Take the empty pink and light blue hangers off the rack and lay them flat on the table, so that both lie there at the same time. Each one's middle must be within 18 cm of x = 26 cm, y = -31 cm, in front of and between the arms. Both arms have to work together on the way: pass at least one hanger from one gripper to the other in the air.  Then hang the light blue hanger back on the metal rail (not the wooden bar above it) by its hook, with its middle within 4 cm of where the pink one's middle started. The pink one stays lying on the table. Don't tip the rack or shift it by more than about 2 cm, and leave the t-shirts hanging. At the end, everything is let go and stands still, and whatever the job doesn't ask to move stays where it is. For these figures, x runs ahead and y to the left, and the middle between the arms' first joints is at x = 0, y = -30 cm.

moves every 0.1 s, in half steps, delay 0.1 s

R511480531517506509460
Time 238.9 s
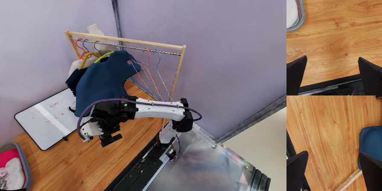C551 R455646307445583488446476580089 L384635243463564567582488557088

R522460563534512515460
R541426608560522525463
R557392645582530532490
R571372668596538532493
R580364676603546528500
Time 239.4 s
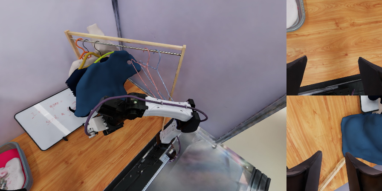C551 R460637319436576511456452576041 L384635243463564567582488557088

R585362674604556518500
R587356667604562516500
R596342655602572510500
R607332644600580508500
R606342615586580505500
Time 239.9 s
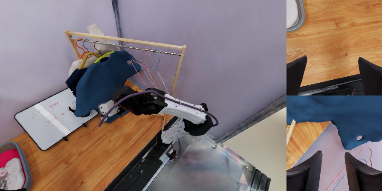C551 R475616347443548566480413545041 L384635243463564567582488557088

R601358586572574505500
R574398550547554505500
R549432528528536506500
R531458512517522506500
R520468506511514509500
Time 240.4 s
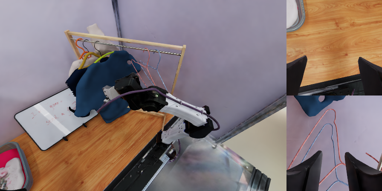C551 R487599360468521592488402519041 L384635243463564567582488557088

R514474503508510509500
R511478503507508507500
R511482503504508507500
R508486503503506506500
R506490500
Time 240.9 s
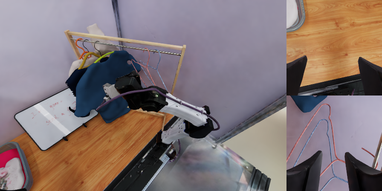C551 R489597360472517594491402515041 L384635243463564567582488557088

R501492499
R500494500
hold
hold
R496502499
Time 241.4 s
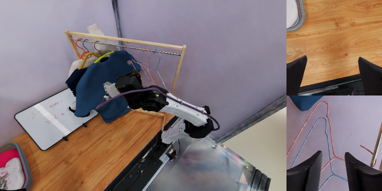C551 R490595361473516595493401515041 L384635243463564567582488557088

R496502499
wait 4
R504506527497510494500
R508510554496522487500
R519520591492534480500
R523528612489538474500
R528530612488530476500
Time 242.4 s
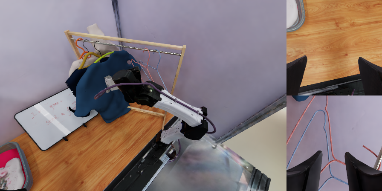C551 R493597372493520598490402519041 L384635243463564567582488557088

R531526604489520480500
R522516571494504489500
R511502548499494496500
R494498523501488499500
R489502511501488499500
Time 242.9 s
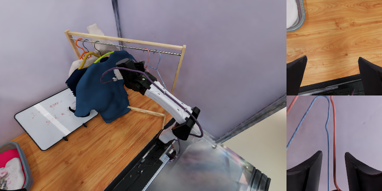C551 R501600387508525597486404526041 L384635243463564567582488557088

R487504504500490497500
R490506501499492499500
R493508501499494499500
R494508500
R497508500
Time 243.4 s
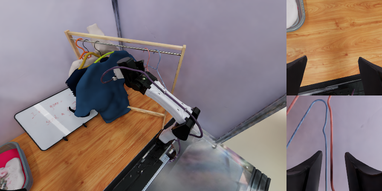C551 R499600388504524597485404525041 L384635243463564567582488557088

R499506499
hold
R503496497
R503496500
hold
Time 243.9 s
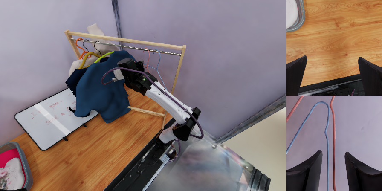C551 R499601388503525597485404525041 L384635243463564567582488557088

hold
hold
R499502501499500499460
R500502500499500499460
R499502501499500499474
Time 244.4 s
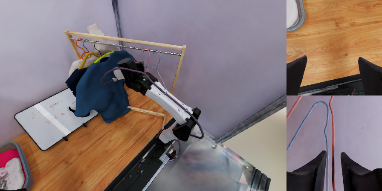C551 R499601388503525597485404525015 L384635243463564567582488557088

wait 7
R497492503503502503497
R497482506507504507497
R494476514515510513497
R493470521525516520497
R494464525535522527497
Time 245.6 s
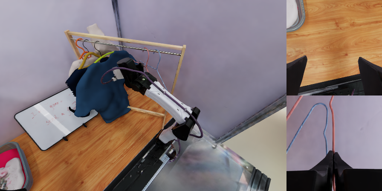C551 R497600389503522597487403522004 L384635243463564567582488557088

R498462527541528530497
R500460525543528530497
R500454525545526532497
R498450518546520533497
R500448514546514533497
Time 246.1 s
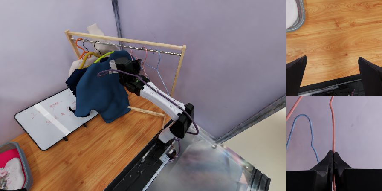C551 R494596394511504599500400504004 L384635243463564567582488557088

R501448507546510533497
R501448504545506532497
R500450500543506530497
R500452497542504529497
R502456493539502526497
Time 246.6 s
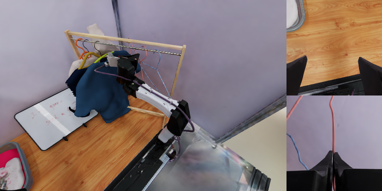C551 R492589397516483597515403481004 L384635243463564567582488557088

R504460487536502523497
R509464480531500520497
R507468476528500517497
R509478469520500512497
R506486463513498507497
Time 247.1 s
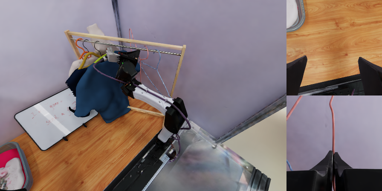C551 R494583395522468592526411463004 L384635243463564567582488557088

R503498455501496499497 L510496527503500492460
R509500446494498497497 L520492555507502485460
R517518428489486497497 L543484595513502473462
R519534417487474498497 L554472618519498468490
R514572394480450500497 L565458627522492465494
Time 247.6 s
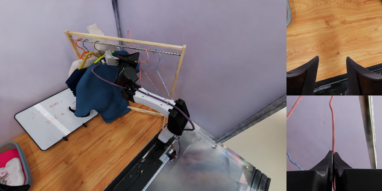C551 R493584388518469593526410465004 L390636252473567569583480552044

R504598381477432505497 L570450627523486464500
R472600374473406515497 L580444620526484464500
R444592373471388522497 L588446616525484462500
R401574378464376524497 L599448607523484461500
R369576377460372516497 L606448600520484461500
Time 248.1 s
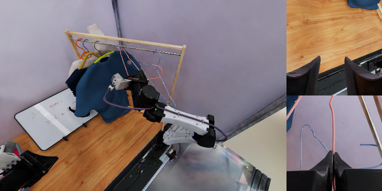C551 R496594363474478594547412492004 L409634274491567574577457547041

R348584372450376504497 L615446592520484461500
R342584364445380495497 L619444585519484459500
R359588364438396485497 L625444574519484459500
R372596365432410476497 L629444567518486458500
R395600384438434471497 L614446554516486462500
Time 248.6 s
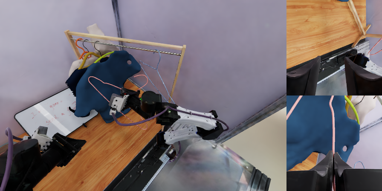C551 R472605342419498559535418546004 L436631288507564576565439545041

R418596404444450468497 L596446544515486466500
R457564436461470480497 L553452532513486476500
R485528462473484493497 L522456523513488485500
R502494476483492505497 L501462518513488493500
R503480483489494511497 L497464517513492496500
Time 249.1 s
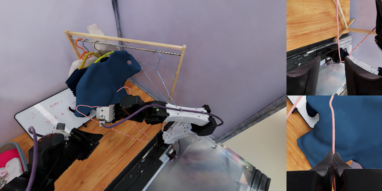C551 R458623330411528535505429570004 L451628293514561578553429546041

R502476487491496511497 L497466514511494497500
R503474489494496511497 L498468513511496497500
R503476492496498510497 L500472511510496499500
R503480494497498508497 L500482508507498499500
R500490497 L501494504
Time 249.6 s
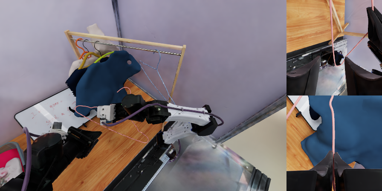C551 R458621328409527533506432573004 L451625295513558581550426545041

R497496500
hold
L501504499
L501504499
L501504499
L501504499
L500504497
hold
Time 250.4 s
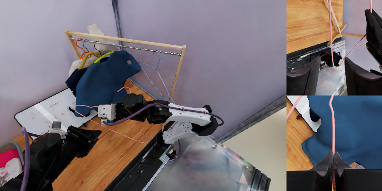C551 R459620328409526532507432573004 L451624295513556582550425544041

hold
hold
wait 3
L501518518
L504532538
L505552565500502500500
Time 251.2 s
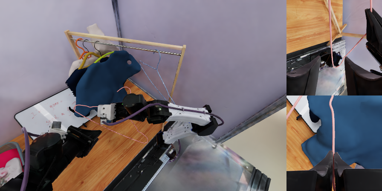C551 R458620328409525532507432573004 L451624296513556582550425544041

L506570586
L506562578
L505540562
L500512537506504500500
L497498520508504500500
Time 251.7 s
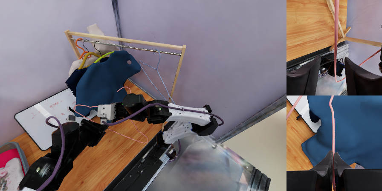C551 R458620328409525532507432573004 L453635307513559580550427546041

L494498511506504500500
L496500507
L496504504
L494506503
L494508503
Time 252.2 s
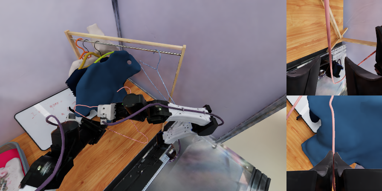C551 R458620328409525532507432573004 L453634309514556581550425543041

L497508503
L500504500
hold
hold
L500502500499500501460
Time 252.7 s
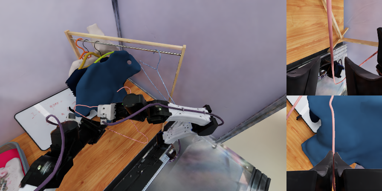C551 R458620328409525532507432573004 L453635309515556581551425543041

L500502500499498501460
L500502500499498501472
hold
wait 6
R501502499500500500527
R501502499500500500527
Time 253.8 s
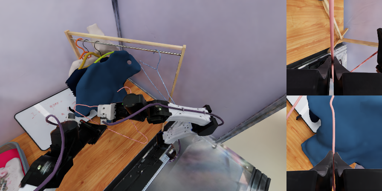C551 R458620328409525532507432573005 L453635310514556582550425543004

R503500500500500500524
L500488500
R510490487 L492502500507500499497
R516480476 L483524503507500499497
R533462465501502499510 L458536465503498503497
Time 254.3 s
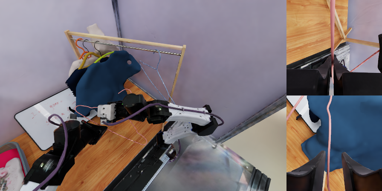C551 R458620327408525531506432573030 L452638310513559579551427546004

R553446465503508497510 L436534426498498507497
R573444512516524493508 L412516384494496511497
R585458559528538486500 L406502360493496515497
R596478602540550475500 L402536356477498519497
R603478615548554470500 L399580359460498519497
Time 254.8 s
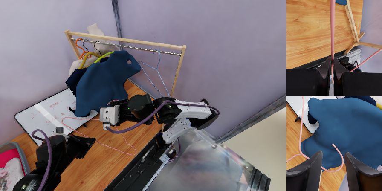C551 R465610323409523535508427568040 L437644295504563578553433552004

R610468616551554467500 L394626380443500516497
R613462610553554465500 L394650391432504510497
R617460601551556461500 L396658414429510496497
R620460595551558458500 L400660435429514485497
R625458588547560454500 L402662462438518468497
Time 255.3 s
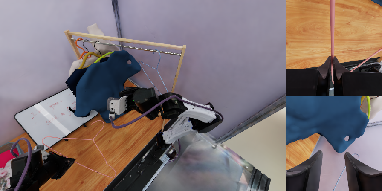C551 R481604341428522566510409541040 L411663276491584553553459574004

R628456582546562450500 L407654479450518457497
R617458565537556455500 L408632497468514453497
R598462547530548459500 L408610514484508455497
R568476526519532471500 L433594517496506465497
R546482513512520480500 L457586514502504473497
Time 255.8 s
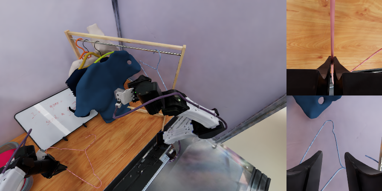C551 R498597354457517589498402518040 L388695273513597522546475585004

R534488506507512487500 L490570510504506482497
R527492505504510490500 L504554513507504487497
R525494503504510493500 L511540511509504492497
R524496502503508494500 L514532506509502492497
R521496502501508496500 L521524499504500490497
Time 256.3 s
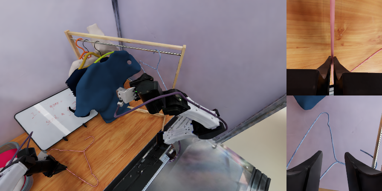C551 R502596355463516591493401514040 L381708275518596522546472584004

R514498503 L523518495502500487497
R507498502 L520514495500500489497
L518512493502500490497
R496502499 L518510493500500492497
R497502500 L518510493500500492497
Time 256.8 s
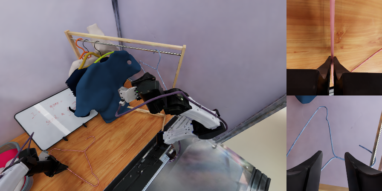C551 R504595355465516592491401514040 L382709275520595523545471584004

L516508493500500492497
L513504493499500493497
R496502499 L511502494
R496502499 L510502496
R496500499 L507500496
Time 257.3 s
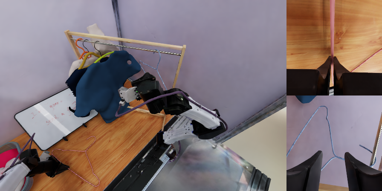C551 R504595355465516592492401514040 L383710275522595524545469584004

L504500496
L501500496
L501500496
L503500497
L503500497
L501498496
L501500496
L500500497
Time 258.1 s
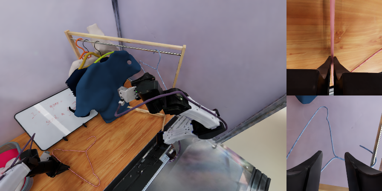C551 R504595355465516592492401514040 L384710275523594523544468584004

hold
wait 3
R502504528500516492500 L499500499500500503521
R505508557499532484500 L497498500500500503521
R513516596495548474500 L496498499500500503519
R508522620490550473500 L496498499
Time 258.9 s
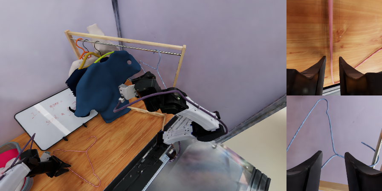C551 R507596360478518596490402516040 L384710274523594523544469584023

R510524622489536477500 L489466491
R517520615492522486500 L482436484
R514508581496504496500 L476408473
R508498557501492501500 L466382468507500507500
R487498535503486503500 L468368461510502510500
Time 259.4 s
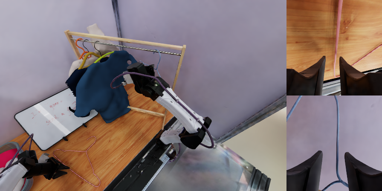C551 R514601380511526596483405527040 L384706270526595519543471585023

R481502524501486501500 L474368453508502509500
R479506515500488500500 L481374449506504506500
R484510513500490497500 L484380443504504504500
R486510511500492497500 L491412459504504504500
R489510511501494499500 L498438475504504504500
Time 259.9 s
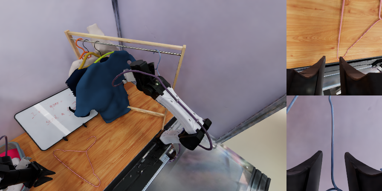C551 R513600383507525597483405526040 L378685261525595521542470585023

R490508507 L504462490504504504500
R494502506 L499472499506504506500
R499498501 L493472504508502509500
L493474507508502509500
R504500499 L491474508508502509500
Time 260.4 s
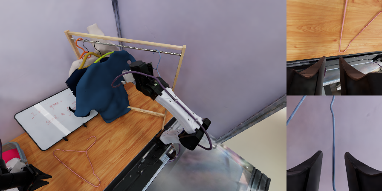C551 R511601384504525597481405525040 L379683259526594520543470585023

R504500499 L493480507507502507500
R503500497 L496488504504500504500
hold
hold
L501504501
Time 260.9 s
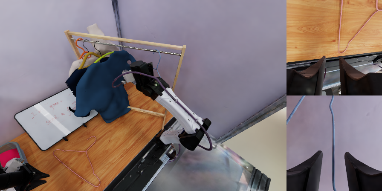C551 R511601384504524597482405525040 L378680259523595523545469584023

L501504501
L501504501
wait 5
R504500499499500499460
R504500499499500499460
R503500500499500499473
hold
hold
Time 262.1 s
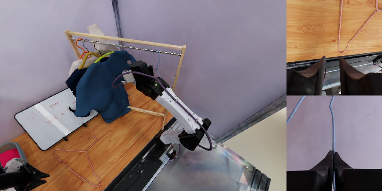C551 R511601384504524597481405525003 L378680260522595523545469584023

hold
hold
hold
hold
hold
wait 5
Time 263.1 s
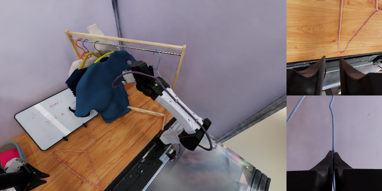C551 R512601384504525597481405525004 L378680260522595523545469584023

R494488506504500504497
R493476510507500507497
R486470517515500513497
R479468521524498522497
R471468525532498527497
R467472526536496532497
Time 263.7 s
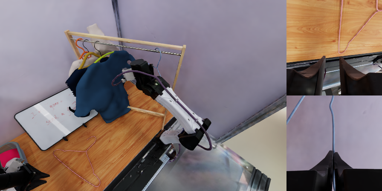C551 R511598385504521598485403521004 L378680260522595523545469584023

R469468525541496533497
R471458519543496536497
R474446514546496539497
R477442511546496539497
R482442507546498539497
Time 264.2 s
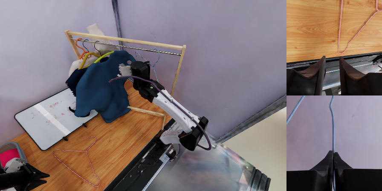C551 R506596389501503600500400503004 L378680260523595523545469584023

R483442503545498537497
R483446500542498535497
R482452498541496533497
R482458493535496530497
R485466490532496527497
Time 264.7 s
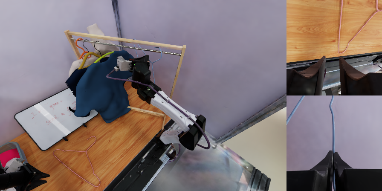C551 R504587390502481598519404481004 L378680260523595523544469584023

R489468483528498523497
R495474477525498520497
R499484470515500513497
R503492463510500507497
R512498455503500500497
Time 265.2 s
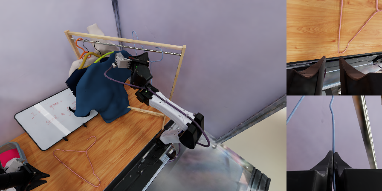C551 R503582388504469595530410469004 L378680260523595523544469584023

R522500448497500497497
R511522436495478486497
R491550431490456473497
R457602416482422459497
R425636403477398450497
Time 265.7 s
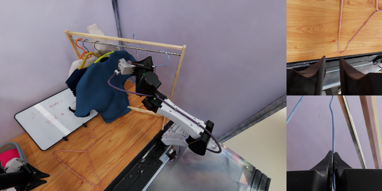C551 R508583376494470595529408473004 L378680260523595523544469584023

R392664398465384447497
R370686398458380443497
R356698400450386440497
R347716400444390437497
R357716393439396437497
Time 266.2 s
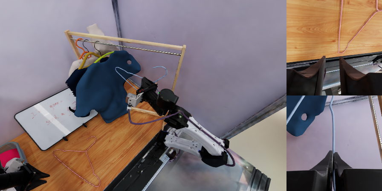C551 R494607356430498572508400505004 L378680260523595523544469584023

R371706388437402441497
R384698387434410444497
R388700385433414443497
R400702383429418444497
R413696379424422445497
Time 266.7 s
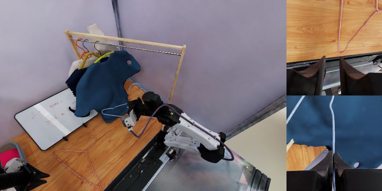C551 R474641340414546522463414534004 L378680260523595523544469584023

R427688376420428449497
R437680372414430452497
R448674366407436454497
R455666362400442455497
R461650365399454459497
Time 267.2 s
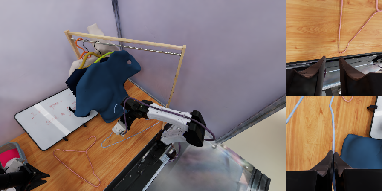C551 R462674325435570469426454549004 L378680260523595523544469584023

R464636371400464463497
R469608399423476478497
R476586423441484491497
R481554449463492502497
R488542462474494508497
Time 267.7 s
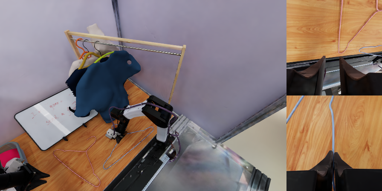C551 R457702309461559430412498548004 L378680260523595523544469584023

R500532466482496507497
R505528468484496504497
R509516469484496501497
R507508470484496501497
R512504469484496498533
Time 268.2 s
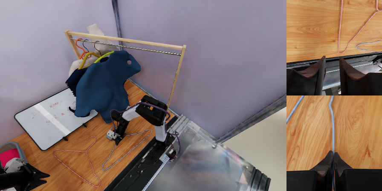C551 R454707309459556428412496548004 L378680260523595523544469584023

R515504469484496498533
R516504471484496498528
R516504471486496497500
R519494482487496496500
R516480496492496497500
